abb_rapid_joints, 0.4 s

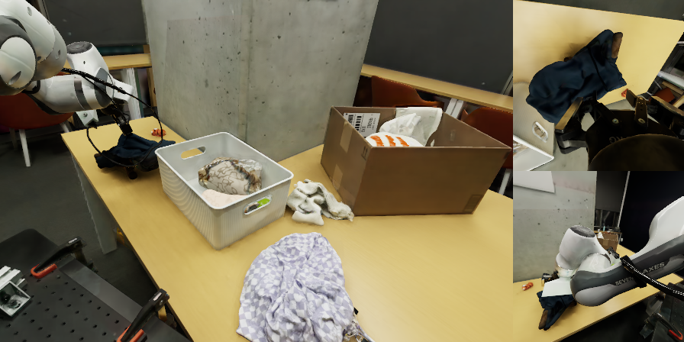R joints 26 67 11 -62 -22 156 63, 735 483 170, 41 25 -88, 22 91 36, 70. Camera 159 -423 616, 74 43 -52, 53 -84 7
MoveAbsJ [25.9,66.6,11.2,-62.2,-21.9,155.6,63.1], vmax, fine, tool0;
g_MoveTo 70.2;

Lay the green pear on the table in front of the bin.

MoveAbsJ [25.2,62.2,11.2,-67.5,-22.1,156.4,63.6], vmax, fine, tool0;
g_MoveTo 69.8;
